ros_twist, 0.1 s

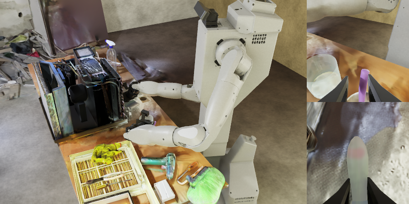R 562 -383 18, 33 -50 -80, -83 -55 0, 22. L 414 61 142, -62 -75 -25, -77 63 1, 26. Camera 545 1588 1340, -8 -82 -56, -100 9 0

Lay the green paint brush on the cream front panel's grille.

right_twist: {linear: {x: -0.001, y: -0.001, z: 0.025}, angular: {x: -0.02, y: -0.03, z: 0.02}}
right_gripper: {position: 0.000}
left_twist: {linear: {x: 0.001, y: 0.004, z: 0.003}, angular: {x: 0.00, y: 0.00, z: 0.00}}
left_gripper: {position: 0.028}
